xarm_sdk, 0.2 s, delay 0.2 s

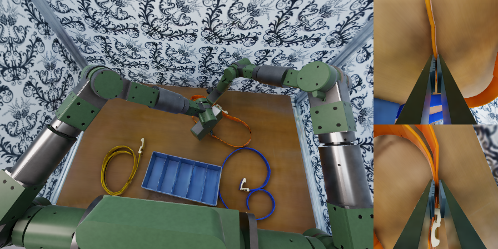R 604 -117 38, 18 12 -98, 81 -58 8, 7. L 427 -115 30, 6 -23 -97, 76 -63 19, 3. Camera 65 -34 829, 44 4 -90, 10 -99 0
right.set_servo_cartesian([603.8, -116.7, 38.2, 175.2, -11.9, 55.7])
right.set_gripper_position(65)
left.set_servo_cartesian([426.7, -115.2, 29.6, 168.7, 8.2, 48.8])
left.set_gripper_position(27)

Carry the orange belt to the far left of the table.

right.set_servo_cartesian([603.8, -112.3, 50.5, 175.0, -11.9, 55.6])
right.set_gripper_position(0)
left.set_servo_cartesian([426.2, -98.4, 41.0, 169.7, 8.3, 46.5])
left.set_gripper_position(0)
